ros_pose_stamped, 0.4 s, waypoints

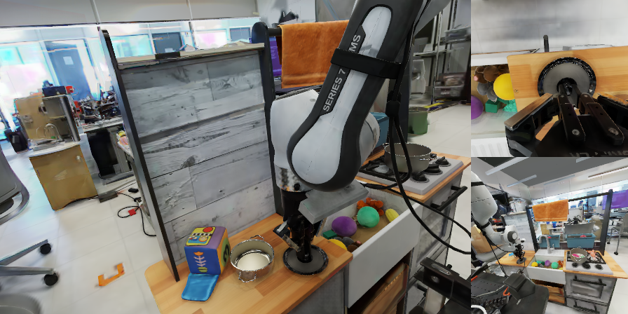R 592 133 136, -2 0 -100, -1 100 0, 16. Camera 245 434 538, 85 -41 -33, -48 -86 -14
pose: {position: {x: 0.5923, y: 0.1326, z: 0.1361}, orientation: {x: 0.007, y: -1.000, z: 0.001, w: 0.008}}
gripper: {position: 0.0161}

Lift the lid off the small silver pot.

pose: {position: {x: 0.5945, y: 0.1334, z: 0.1332}, orientation: {x: 0.015, y: -1.000, z: -0.002, w: -0.001}}
gripper: {position: 0.0000}
